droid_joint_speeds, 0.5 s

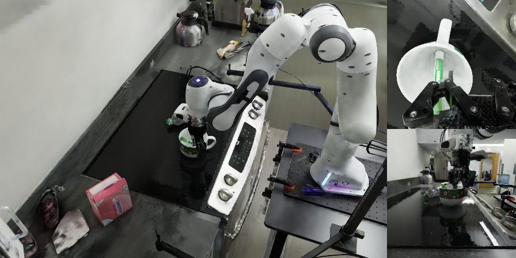R joints 8 17 5 -130 -3 147 -25, 522 122 70, 0 0 -100, -63 77 0, 55. Camera 207 980 1084, 26 -67 -70, -93 -36 0

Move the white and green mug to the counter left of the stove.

[0.00, 0.00, 0.00, 0.00, 0.00, 0.00, 0.00, 0.36]
